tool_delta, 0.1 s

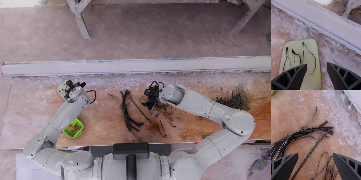R 69 1114 338, -56 81 16, 29 1 96, 59. L -388 1164 434, -42 75 51, 76 -2 65, 44. Camera 1271, 1 94 33, 100 -1 0

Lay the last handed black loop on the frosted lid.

R500500500500500500501 L501501497500500500501
